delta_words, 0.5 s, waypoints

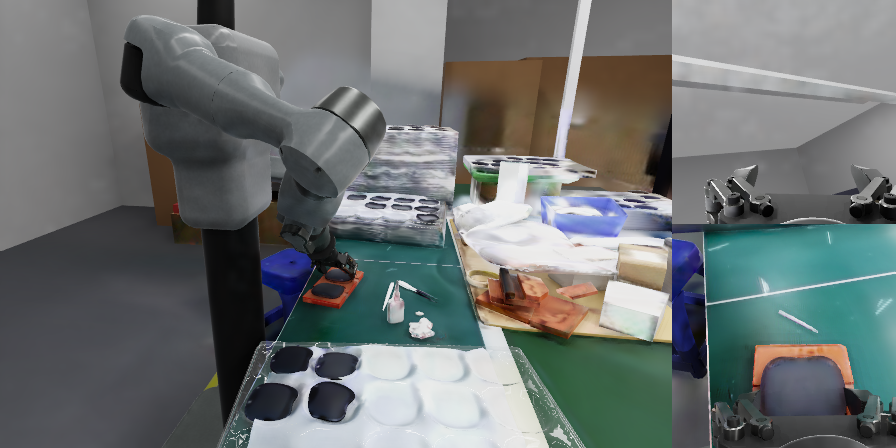R 8 454 962, 24 74 62, 93 0 -36, 76. L 58 140 1077, 48 -42 -77, -75 26 -61, 88. Camera 473, 0 31 95, 100 0 0

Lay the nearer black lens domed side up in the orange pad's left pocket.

R down 1 away 2 tipaway 0 open 14 L left 1 tipaway 0 open 1
